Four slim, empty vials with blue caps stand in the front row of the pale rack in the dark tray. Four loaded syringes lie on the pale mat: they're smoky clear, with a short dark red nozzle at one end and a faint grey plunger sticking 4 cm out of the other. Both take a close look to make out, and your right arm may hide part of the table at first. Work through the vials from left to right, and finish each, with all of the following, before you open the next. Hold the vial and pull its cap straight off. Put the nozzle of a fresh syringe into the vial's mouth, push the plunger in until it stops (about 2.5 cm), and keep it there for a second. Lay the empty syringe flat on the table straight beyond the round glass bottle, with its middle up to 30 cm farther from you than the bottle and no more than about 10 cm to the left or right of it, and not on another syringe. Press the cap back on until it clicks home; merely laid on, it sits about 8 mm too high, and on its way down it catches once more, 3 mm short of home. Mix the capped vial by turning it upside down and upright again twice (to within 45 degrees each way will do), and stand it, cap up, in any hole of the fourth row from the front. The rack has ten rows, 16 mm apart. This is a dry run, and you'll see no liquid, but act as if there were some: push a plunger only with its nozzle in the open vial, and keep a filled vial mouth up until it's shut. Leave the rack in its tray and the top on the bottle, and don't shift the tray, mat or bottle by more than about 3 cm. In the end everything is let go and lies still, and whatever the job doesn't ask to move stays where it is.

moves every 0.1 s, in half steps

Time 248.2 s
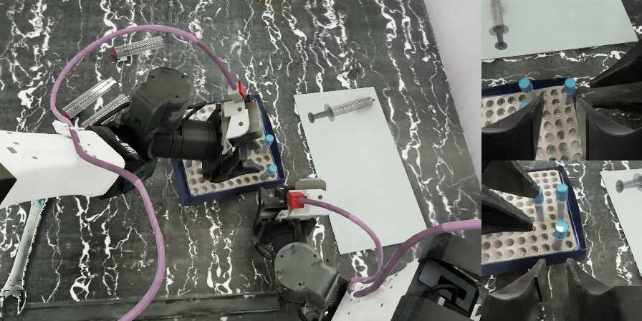C565 R536661309492518598600499509024 L530651320595528511511503401037

L499506488494504504500
L501504490496504502500
L500502492
L502500496
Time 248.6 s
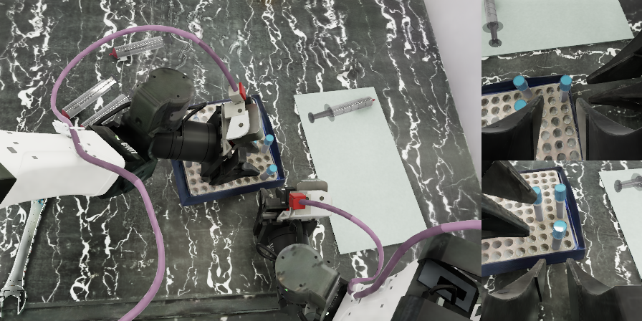C565 R536661309492518598600499508024 L530652319595529509509501400037

L502498498
hold
hold
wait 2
R494502508502498502500 L512506499
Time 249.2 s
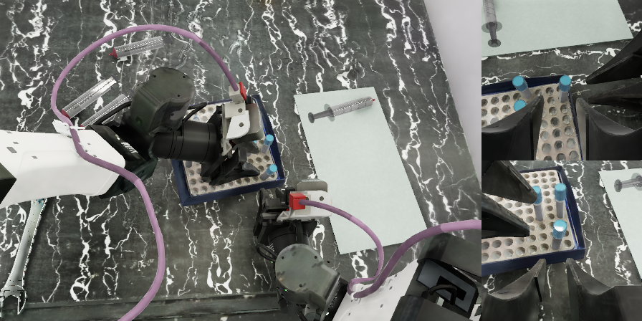C565 R536661308492518598600499508024 L530652319595529509509500400037

R489502515504498504500 L524512499500498500500
R493512520502498502500 L534520500
R493512522500498500500 L542528498
R495500522 L538524500
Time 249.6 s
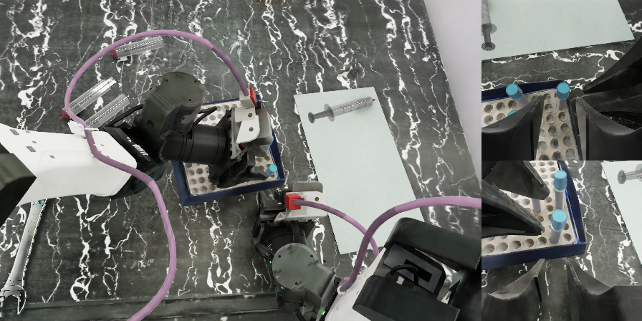C565 R537665309492520598600497509024 L534655318595530507507500400037

R491490520 L532514506
R487486515504500504500 L519502511
R487486515 L511496513500494496500
R487486515 L508498508
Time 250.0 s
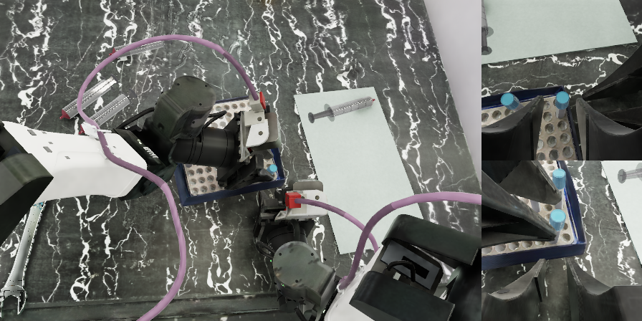C565 R537666309492520598600498509024 L536656318595530507507501400037

R489486515 L506500506
R491488512 L506502506
R498494508 L506502506
R500496502 L504502504
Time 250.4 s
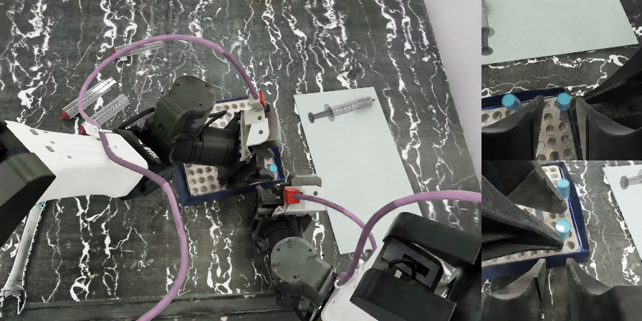C565 R535664311492519598600499509024 L536656319595530508508500400037

L504500502
hold
hold
hold
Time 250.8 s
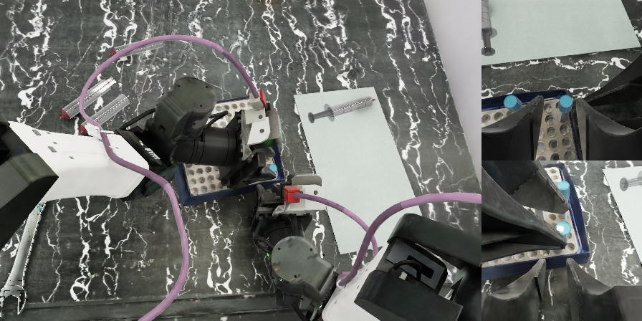C565 R535664311492519598600499509024 L537656319595529509510500400037

hold
hold
hold
R496500508502498500500 L500502500500502502478
